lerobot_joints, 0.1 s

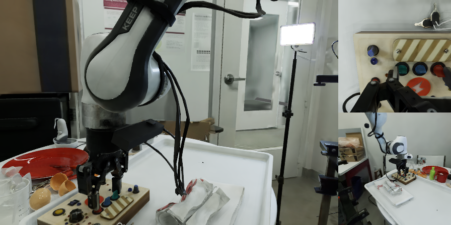R joints 15 56 -6 -93 10 151 6, 656 122 49, 1 3 -100, 3 100 3, 69. Camera 351 487 328, 38 -90 -18, -92 -39 1
{"j1.pos": 15.4, "j2.pos": 56.4, "j3.pos": -5.7, "j4.pos": -93.4, "j5.pos": 9.9, "j6.pos": 150.6, "j7.pos": 5.9, "grip.pos": 79}

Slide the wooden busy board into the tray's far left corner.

{"j1.pos": 16.4, "j2.pos": 57.2, "j3.pos": -6.7, "j4.pos": -91.9, "j5.pos": 8.6, "j6.pos": 148.7, "j7.pos": 8.1, "grip.pos": 33}
